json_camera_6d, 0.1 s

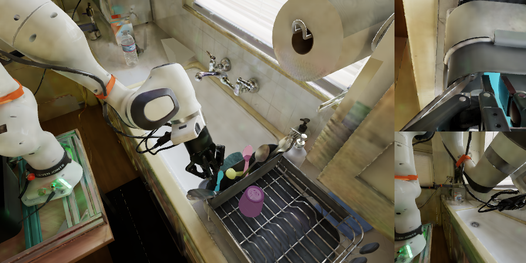R 53 140 652, 38 87 32, 76 -49 42, 14. Camera 934, 0 -65 -76
{"arm": {"position": [0.053, 0.140, 0.652], "rotation": [-0.519, -0.080, 0.851, 0.764, -0.490, 0.420], "gripper": 0.014}}

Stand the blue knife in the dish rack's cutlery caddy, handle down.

{"arm": {"position": [0.053, 0.141, 0.651], "rotation": [-0.523, -0.082, 0.848, 0.764, -0.485, 0.425], "gripper": 0.032}}
